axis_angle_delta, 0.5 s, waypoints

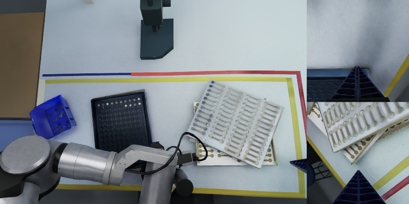R 202 -372 81, 3 46 -89, 68 -66 -32, 0. L 195 56 13, 0 5 -100, -99 -17 -1, 5. Camera 305 1 717, 14 10 -99, 1 -100 -10

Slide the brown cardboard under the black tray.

right position: 0.0 0.0 0.0; rotation: -0.06 -0.70 0.71 0.5
left position: -1.0 1.8 0.0; rotation: 0.00 0.07 -1.00 4.0; gripper: 0.4
